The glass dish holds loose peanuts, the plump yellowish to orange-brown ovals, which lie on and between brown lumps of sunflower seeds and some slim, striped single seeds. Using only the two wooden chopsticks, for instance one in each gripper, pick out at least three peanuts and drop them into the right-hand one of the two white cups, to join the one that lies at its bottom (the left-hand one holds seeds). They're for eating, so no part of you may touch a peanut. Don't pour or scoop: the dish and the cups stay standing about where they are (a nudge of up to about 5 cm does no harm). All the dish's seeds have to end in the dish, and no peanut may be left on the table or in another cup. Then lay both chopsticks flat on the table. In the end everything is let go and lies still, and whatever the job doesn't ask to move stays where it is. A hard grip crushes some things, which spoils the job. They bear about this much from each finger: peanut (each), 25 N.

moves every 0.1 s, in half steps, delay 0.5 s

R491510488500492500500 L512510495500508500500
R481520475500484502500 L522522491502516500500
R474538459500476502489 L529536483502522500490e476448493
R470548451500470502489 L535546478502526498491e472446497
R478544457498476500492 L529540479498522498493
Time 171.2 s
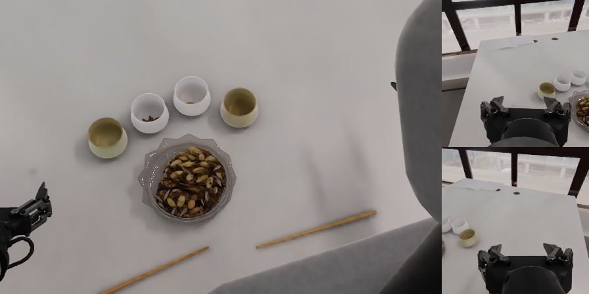C564 R584718394458558570584496554090e673635281 L422719339494558581600505504090e429667193

R478542459498476500491 L527542479498520500491
R468542451500470502493 L537542482502526500493
R476542459500476500495 L529542481500522498495
R474542457498474500492 L527540481500522498492
R466544450500468502492 L535542480502528498493
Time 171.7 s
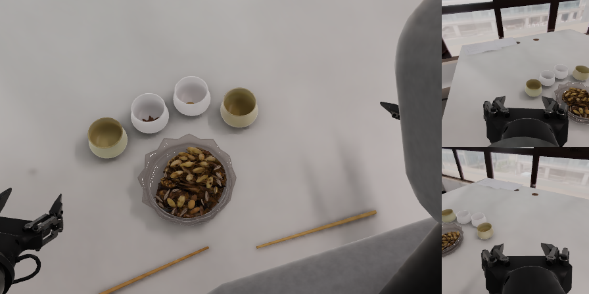C564 R577725386443556561571497570080e673634283 L430726336510556582599504485081e425660192

R474540459500474500495 L527540483500522498495
R474542457498474500492 L525540483500520500492
R466542452498470502493 L537540480502526498493
R474542457498474500494 L529536483500522498495
R472540455498474500491 L525538483500522500492
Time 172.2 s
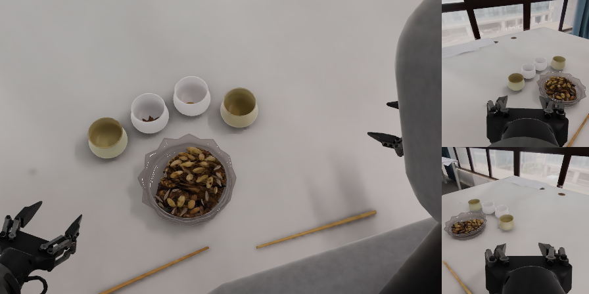C564 R569733375428553546552496585068e673633292 L439735332530553579593503463069e421657195

R466544450498468502492 L537542482502528498493
R472540453498472500495 L529538483500522498495
R472542453498472500492 L525538485500522498492
R466544448498468502493 L535540482502526498493
R472542453498472500495 L527536487500520498495
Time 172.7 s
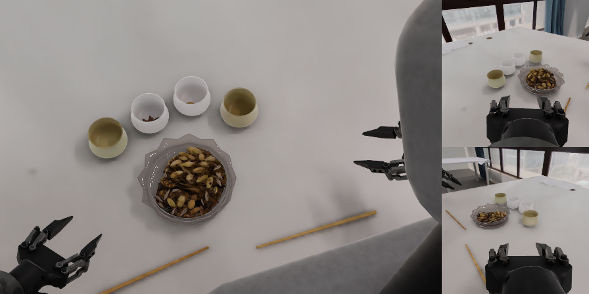C564 R562742366419552529532497595058e669633308 L448743328547551572583503444059e417657201

R472540453498472500492 L529534487500522498491
R467544445498468502492 L533538484502526498492
R472540453498474500495 L527536487502520498495
R474536459498476500491e470532535 L524532489500518498492
R476528463498478502492e475532525 L524528489500518498493
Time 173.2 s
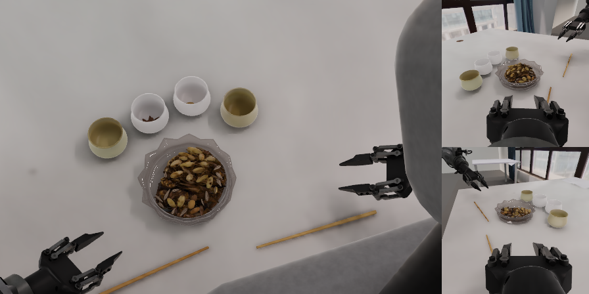C564 R554751355414550508508498600047e661635326 L456753323563550560569501427048e415664207

R479526469498482502495 L522524491500516498495
R483522471498484500500 L516520493500512498500
R485518479500486500500 L512516495502510498500
R487514483500490502500e494522502 L510516494500508498500
R491512484500492502500e500522494 L508514496500506500500
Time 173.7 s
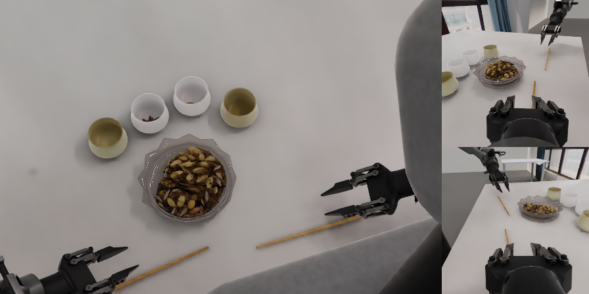C564 R547759345413548488486499599034e652640338 L464761320574548547553501415035e418673212

R493510488498494500500 L508510496500506500500
R495510488498492500500 L510510496500506498500
R491508488500492500500 L508510496500506500500
R491510488500494500500e500518496 L508510496500506500500
R494506492e504514492 L504506498
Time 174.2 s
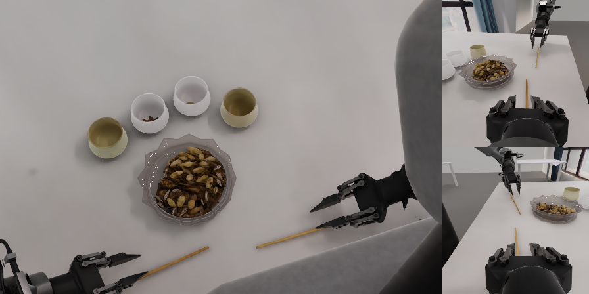C564 R544763340414547479476498597034e648645342 L467765318579546540545501411034e419679216

L502504500
R504502498
hold
hold
hold
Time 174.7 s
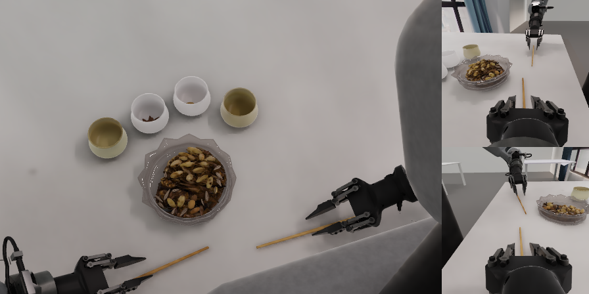C564 R542765338416547475471499596034e647648342 L469766317581546536541501409034e420681218

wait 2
R504510500500498500488 L506510500500498500488
R504520502500498500488 L510520502500498500488
R502524500500500500492 L512524501500498500492
R500518500e500520492 L506518504
R500510498e507518488 L502508504
R500510500500500500494 L500508502500498500494
R502516500500500500494 L500516502500500500494
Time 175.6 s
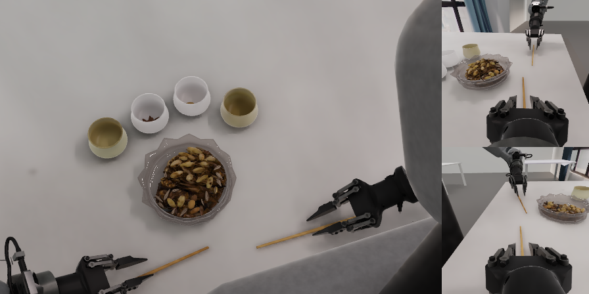C564 R543767338416548474470499595024e647650342 L470769317581546537541501409025e421682218

R500520500 L502522500
R498516498 L500514500
R496506498e504514490 L498506500
R496504500e506512490
R500506500 L500504500
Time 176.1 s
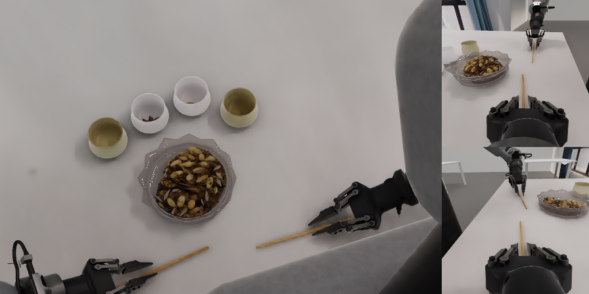C564 R544771338416548474470499595018e646653341 L471772318581546537542501409019e423684219

R502510498 L500506500
R502510498 L500508500
R502510498 L500510498
R504510498500500498483 L500512496498498500483
R504510498500500498483 L498512494498498500483
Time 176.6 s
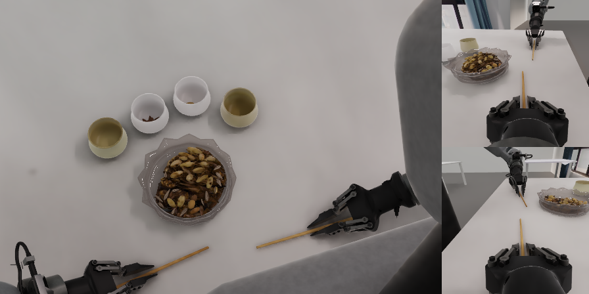C564 R543772338416547474470499595017e646656341 L471774318581546537542501409018e424686220

R506510496498498498491 L496510494498498500491
R506508496498498498494 L498510492
R504510496500500496494 L498510492
R504510496500500496495 L498510492
R506508496 L498510492
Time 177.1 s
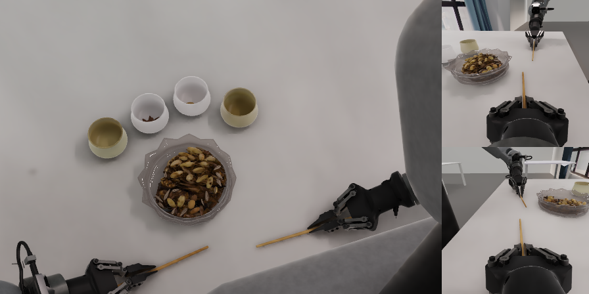C564 R543772338415546475470498595006e645656341 L472774319581545538542502409006e424687220

R506508496 L498510492
R506510496 L498510492
R506510496 L498512492
R500500500500500500495 L500500500500500500496
hold
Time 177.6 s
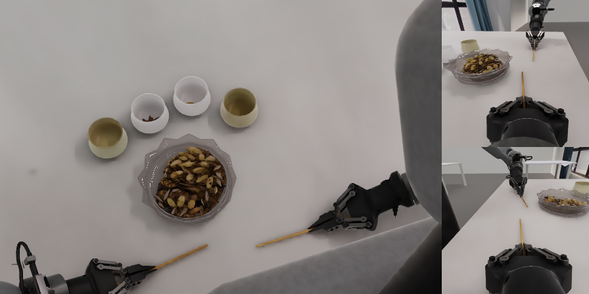C564 R542772338415546474470498595006e646656341 L472774319581545538542502409006e424686220

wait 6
R498490500 L500490500
R496478502500500498495 L498478500498500502496
R484448511503500488495 L496446504497502512496
R473422519507500482495 L494422510493504518496
R451394530511500479495 L499402514493508524496
R446390535513500473495 L501398516491508530496
R432392537515498473495 L503406526490510533496
R428404537515498471495 L504416538490510533496
R425426534513496473495 L502436548491510530496
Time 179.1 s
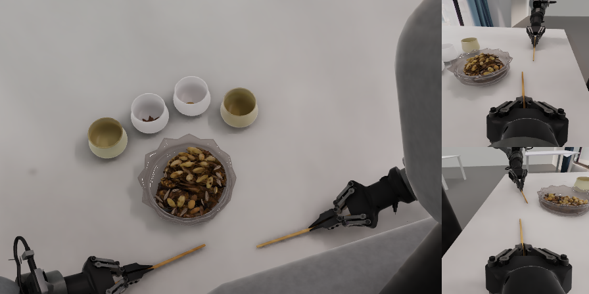C564 R541766339421555474470501595006e648650340 L470767319577553535541500409006e420681219

R423442528513494477495 L500452550493510528496
R439462521511496481495 L504466542495506520496
R447466515507496486495 L504472538497506516496
R457476512505496486495 L501480530495506514496
R459478514508496490495 L503482528497504512496
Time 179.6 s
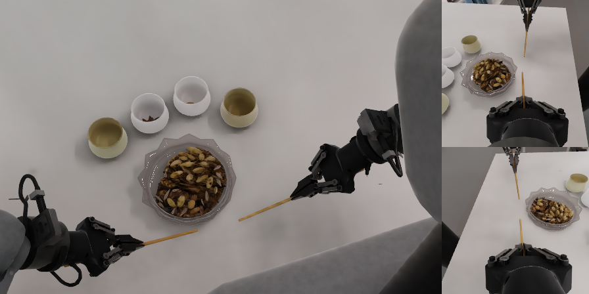C564 R529747348441579482471501596006e649639341 L467747325559577522536500407006e412672225

R465482512506498492495 L501488522496502510496e490490543
R470484507504498494495e453470530 L503490516498502508496e488484537
R476486507504498496495e457462528 L497492512498502508496
R484490509504498494495 L498492510498502506496
R484492509504498494495 L503492512498502506496
